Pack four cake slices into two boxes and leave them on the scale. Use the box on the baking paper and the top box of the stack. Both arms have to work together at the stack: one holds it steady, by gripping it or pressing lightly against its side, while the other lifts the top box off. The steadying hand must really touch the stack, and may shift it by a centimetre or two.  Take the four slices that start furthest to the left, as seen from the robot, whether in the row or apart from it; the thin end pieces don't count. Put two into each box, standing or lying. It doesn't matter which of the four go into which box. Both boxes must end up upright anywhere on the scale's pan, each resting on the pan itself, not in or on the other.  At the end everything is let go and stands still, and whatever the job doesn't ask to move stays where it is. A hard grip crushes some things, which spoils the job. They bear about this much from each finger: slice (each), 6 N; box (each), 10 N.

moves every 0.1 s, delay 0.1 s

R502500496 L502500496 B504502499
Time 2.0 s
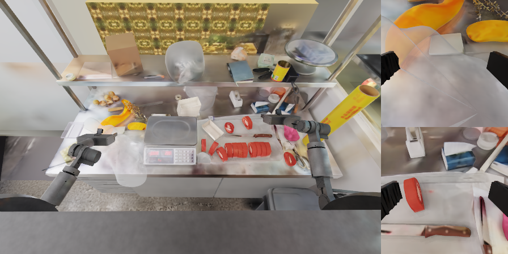C554 R626703416499567574600502500096e631668279 L370721396502568573600501496096e363670259 E500554

R504500491 L504500491 B509504499
R505500489 L505501489 B513506500
R505500490 L504501489 B517508500
R505501490 L504501489 B519509500
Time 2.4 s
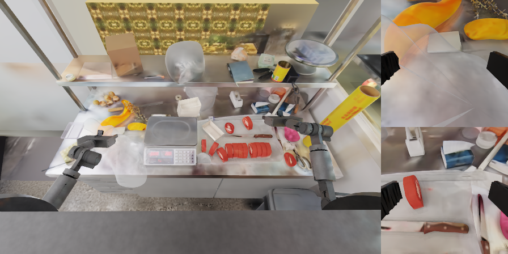C555 R630702408499567574600501501096e636667272 L374720387502568573600502496096e368669251 E500554

R505501490 L505501490 B519509500
R505500490 L505501490 B519509500
R505500490 L504500489 B519510500
R505501490 L504500489 B519510500
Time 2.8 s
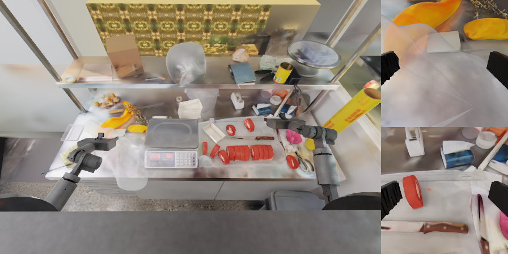C554 R629701411498567574600501502096e636667275 L373719387501568573600502497096e368669251 E500554

R505501490 L504501489 B519510500
R505500490 L505501489 B520510500
R505500489 L505501490 B520510500
R505500489 L504501490 B520509500
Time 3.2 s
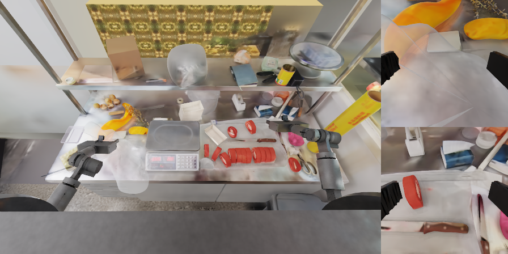C554 R630701405498567574600502501096e637667269 L374719383501568573600502497096e368668247 E500554

R505501490 L504501489 B520509500
R505501490 L505501489 B519509500
R505500490 L505500490 B519510500
R505500490 L504500490 B519510500
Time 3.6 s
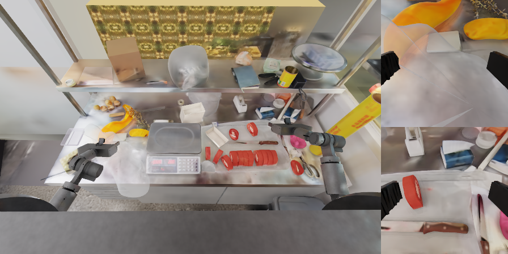C554 R636701400498567574600501501096e643666263 L381719378501568573600502497096e374667241 E500554

R505500490 L504501489 B519510500
R505501490 L505501489 B519510500
R505501490 L505501489 B519510500
R505500490 L504501490 B519510500
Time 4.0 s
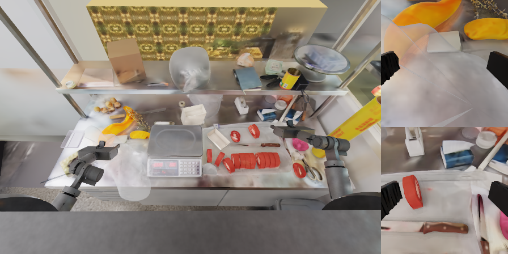C554 R633702399497567574600502502096e642667263 L378720374501568573600502498096e372668238 E500554

R505500490 L504501490 B520510500
R505500489 L505500489 B520509500
R505500489 L505500489 B520509500
R505501490 L505501489 B520509500
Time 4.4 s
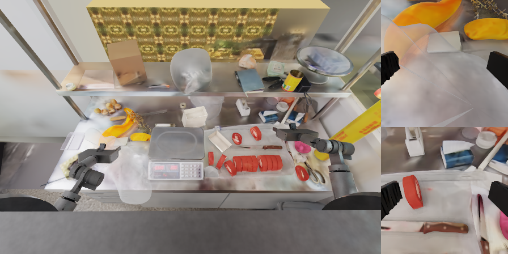C555 R638705390498567574600502502096e647670253 L383723366501568573600502497096e376670230 E500554

R505501490 L505501489 B519510500
R505500490 L504501490 B519510500
R505500490 L504501490 B519510500
R505500490 L505500489 B519510500
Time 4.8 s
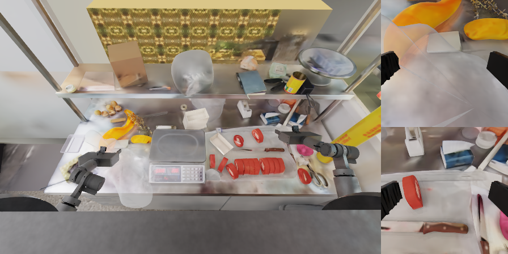C554 R635702388498567574600502501096e643666252 L379720366501568573600502497096e372665230 E500554

R505500490 L505500489 B519510500
R505501490 L505501490 B519510500
R505501490 L505501490 B520509500
R505500489 L504501489 B520509500
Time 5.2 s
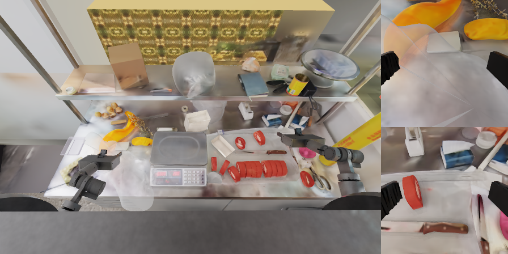C555 R636707377499567574600502500096e643669241 L380724357502568573600502496096e372669221 E500554

R505500489 L504501489 B520509500
R505500490 L505500489 B520510500
R505500490 L505500489 B519510500
R503501494 L502501494 B515508500
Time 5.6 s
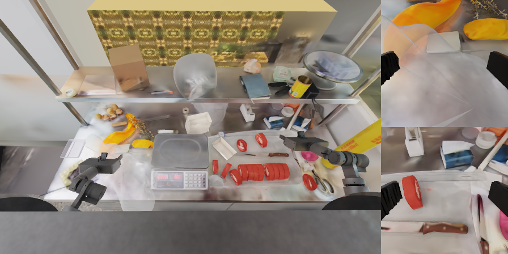C556 R642702380498567574600502502096e651664244 L387720356501568573600502497096e381663220 E500554

B510506500
B506504500
hold
hold
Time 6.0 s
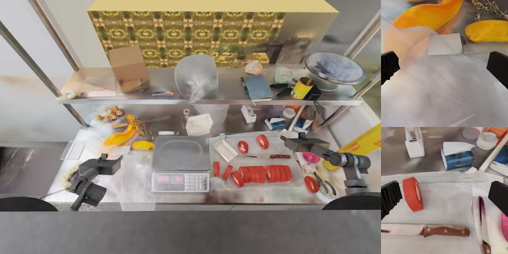C554 R643701380498567574600501502096e652662243 L388719356501568573600501497096e381662220 E500554

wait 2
R485500499497496499500 L514494506501504499500
R469500498494492498500 L527488513503508498500
R456499499493488497500 L537483519505512498500
R447499499491485497500 L545480522505514498500
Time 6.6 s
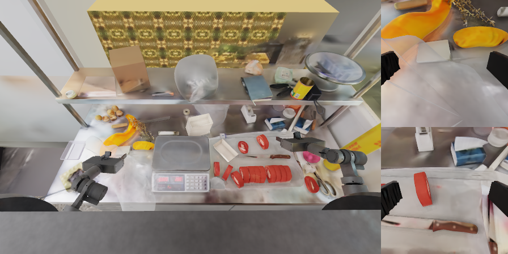C554 R631702378491573568599500513096e650664249 L398715361511565575599499486096e378663224 E500554

R444498499491485496500 L547479523505514498500
R444497499492485496500 L548479523506515497500
R444498499491485497500 L548481524506515497500
R444499499491485497500 L548483524506515498500
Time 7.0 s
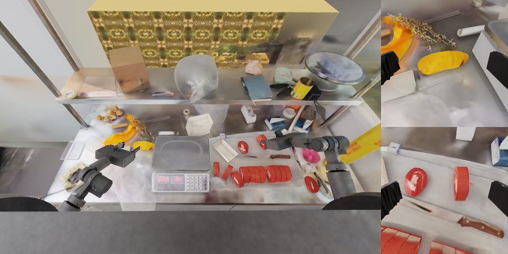C554 R606702376482583552593498536096e644666264 L420706371531558575593496464096e372666237 E500554

R444501499491485497500 L549485524505513498500
R443503500491484496500 L549487525505512498500
R444508500492488497500 L550489525505512498500
R445512499493492497500 L550491525504512498500
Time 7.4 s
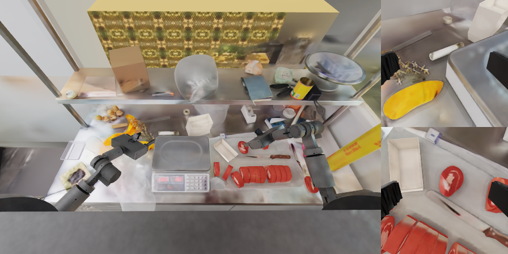C554 R582705375477591535583500555096e631666279 L442701381548551571584496446096e370668255 E500554

R448517498495495497500 L551492526505512498500
R451521498497498498500 L550493526505512498500
R460520497497500499500 L550493525504512498500
R470516498498500499500 L549492525505511498500
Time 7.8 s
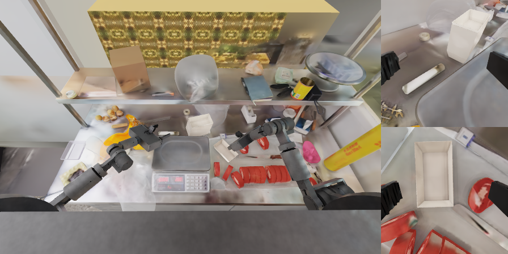C554 R562714374479594528581500559096e618666285 L465698392563545564572497431096e372665277 E500554

R485508499 L549492525505511498500
R496501499 L548493525505511498500
L539494519504509499500
L529495516503507500500
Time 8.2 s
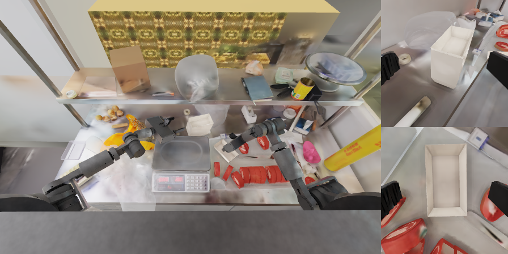C554 R558716373480594527581500559096e614665286 L485696402574538555560499420096e375659297 E500554

L515497509502504500500
L502498503
hold
hold
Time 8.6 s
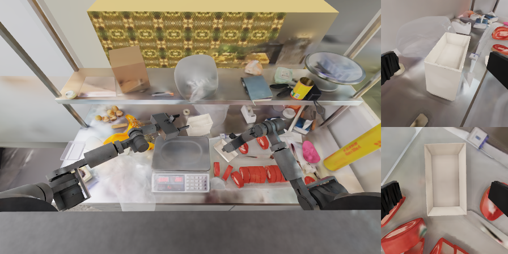C554 R558716373480594527581500559096e613665286 L489695404576538554558500418096e377656304 E500554

hold
R499511503497500498500
R498521505494499496500
R496526506494498495500
R496531507493498495500
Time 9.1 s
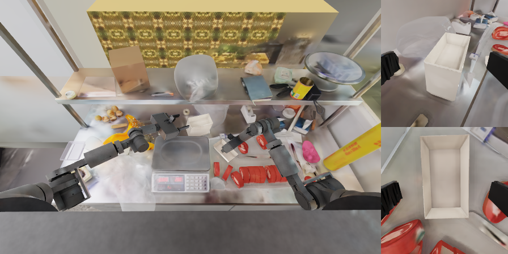C554 R557724375485597520580500560096e610663291 L489695404576537554558500418096e377656304 E500554

R496526506493499496500
R496520505495499496500
R498510503498499498500
hold
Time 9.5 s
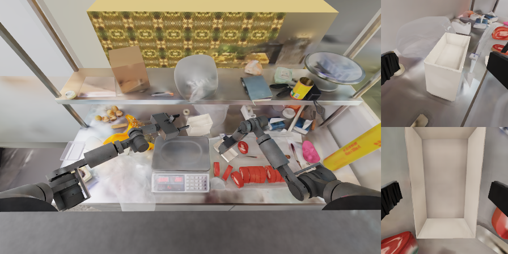C554 R555733377490599513579500561096e606660297 L489695404576537554558500418096e377656304 E500554

hold
hold
R500507500
R501513500
R501510499499500500478
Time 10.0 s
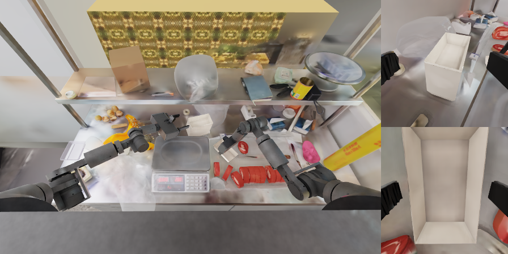C554 R556736377489599513579500561096e606660297 L489695404576537554558500418096e377656304 E500554

R500505500499500500478
R500501501500499500494
hold
R500484500 L510504505502505497500
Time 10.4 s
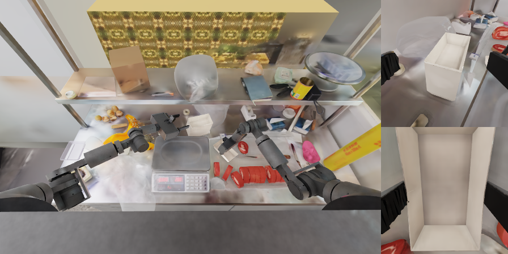C554 R556737377489599512579501562076e606660298 L489695404576537554558500418096e376653308 E500554

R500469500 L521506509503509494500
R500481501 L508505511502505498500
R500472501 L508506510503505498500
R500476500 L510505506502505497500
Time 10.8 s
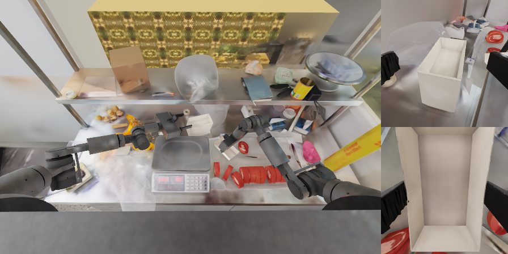C554 R556725376490599512579501562076e605660298 L496697407584529546549498413096e379642323 E500554

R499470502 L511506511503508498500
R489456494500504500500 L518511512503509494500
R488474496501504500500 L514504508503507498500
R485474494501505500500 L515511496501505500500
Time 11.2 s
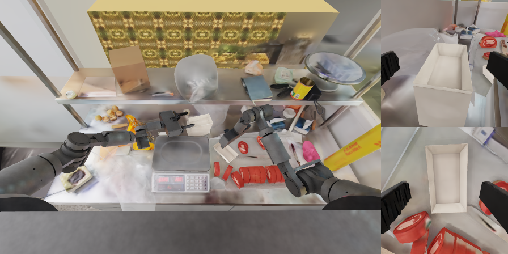C554 R553712375490599513581500559076e601660300 L501700411590523538539500408096e397636328 E500554

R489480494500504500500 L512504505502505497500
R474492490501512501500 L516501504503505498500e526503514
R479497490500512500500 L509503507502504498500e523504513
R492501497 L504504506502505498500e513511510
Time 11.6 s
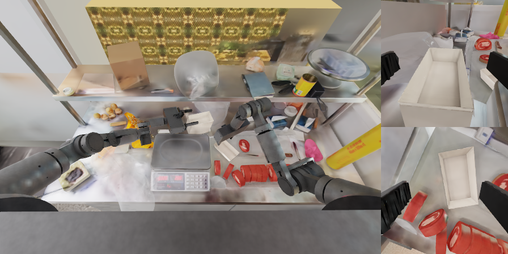C554 R544704369492599514588500547076e591663298 L505700411593519533533501406096e406639327 E500554

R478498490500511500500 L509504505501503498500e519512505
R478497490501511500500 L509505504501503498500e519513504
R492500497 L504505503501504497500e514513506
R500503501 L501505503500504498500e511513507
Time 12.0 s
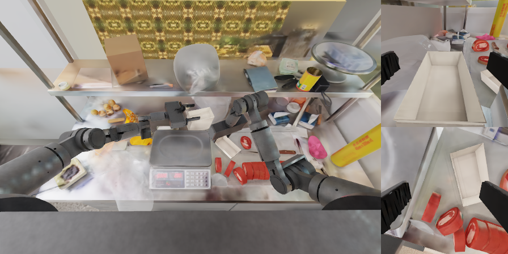C554 R542687366494599515593500538076e586653299 L512685413595515528528502404096e413628330 E500554

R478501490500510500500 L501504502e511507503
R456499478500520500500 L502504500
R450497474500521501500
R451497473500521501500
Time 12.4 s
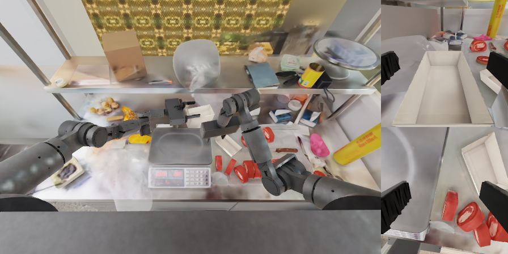C555 R528683359498599517599500514076e576650295 L511682413595515527527501404096e414626331 E500554

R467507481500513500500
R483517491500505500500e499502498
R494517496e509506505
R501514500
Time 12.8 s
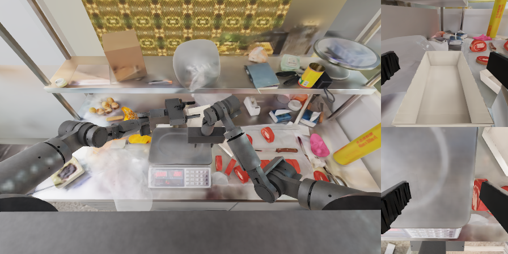C555 R518688354499599517600501501076e570648291 L511682413595515527527501404096e414626331 E500554

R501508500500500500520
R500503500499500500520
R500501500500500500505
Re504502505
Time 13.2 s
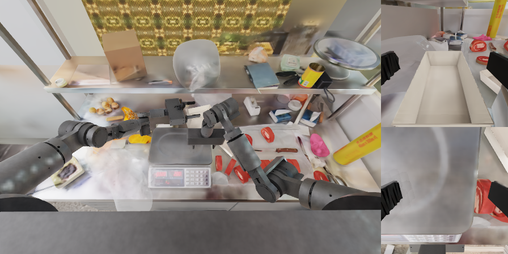C555 R518690354499599517600501501096e571648291 L511682413595515527527501404096e414626331 E500554

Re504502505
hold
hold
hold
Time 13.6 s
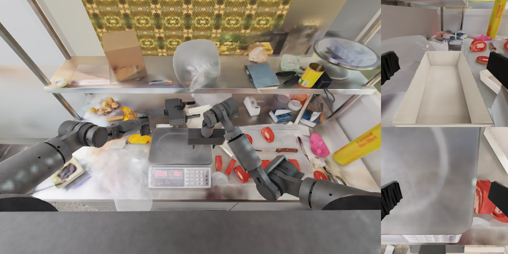C555 R518690354499599517600500501096e572649292 L511682413595515527527501404096e414626331 E500554

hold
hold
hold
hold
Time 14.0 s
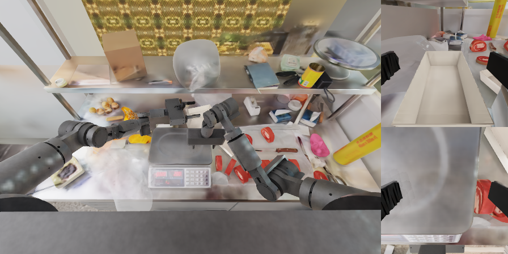C555 R518690354499599517600500501096e574650293 L511682413595515527527501404096e414626331 E500554

R513501507500495500500
R526502513500489500500
R538502519500485500500
R546502524500482500500
R549504526500481499500
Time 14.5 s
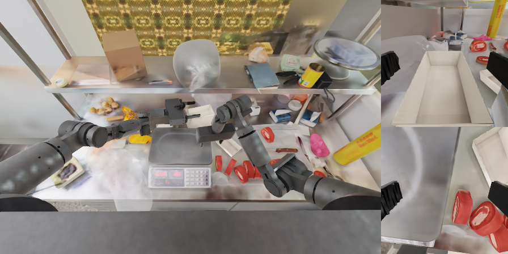C555 R533690361495599516597501524096e585653298 L511682413595515527527501404096e415626331 E500554

R549504525500480499500
R544515522500482500500
R538526519500484500500
R528535512500488500500
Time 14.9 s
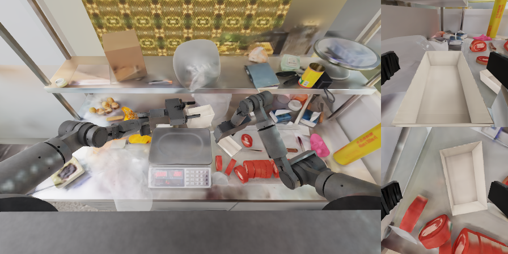C555 R552696371491599514586501552096e602657303 L511682413595515527527501404096e415626331 E500554

R519542507500492500500
R513537503499494499500
R510530502500495499500
R505516501500497500500
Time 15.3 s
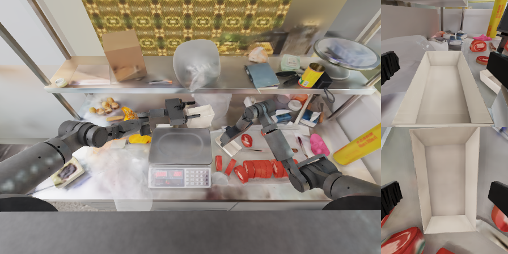C555 R558711374490599513580500560096e610659302 L511682413595515527527501404096e415626331 E500554

R502504499
hold
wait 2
R499507500500498500500
R498513500501496500500
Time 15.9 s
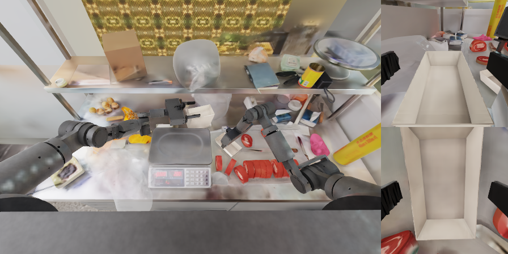C555 R558713374489599513579501562096e611660301 L511682413595515527527501404096e415626331 E500554

R499510499500498500479
R500506499500500500479
R500503500500500500493
hold
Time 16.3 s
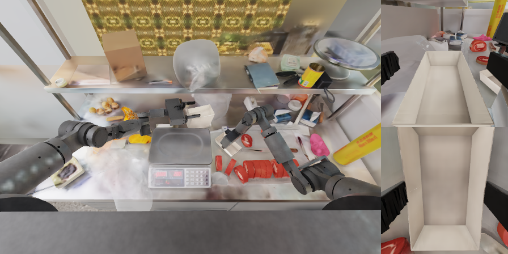C555 R558716374489599513578500563077e612661300 L511682413595515527527501404096e415626331 E500554

hold
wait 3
R500494500
R499486500
R498475501500503500500
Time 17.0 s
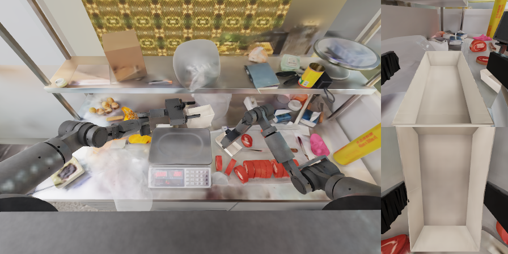C555 R558713373489599512577500563076e611660301 L511682413595515527527501404096e415626331 E500554

R497466500500505500500
R496458499501505500500
R496452499501505500500
R496459500500504501500
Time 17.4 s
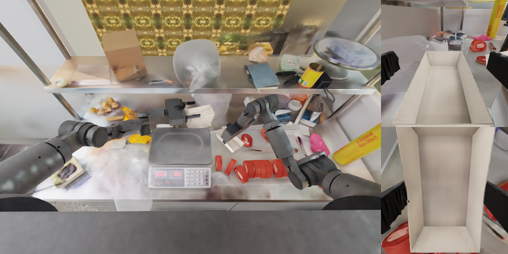C555 R557695373491599513582500557076e608657305 L511682413595515527527501404096e415626331 E500554

R497467501500504501500
R498483501
R499497501
hold
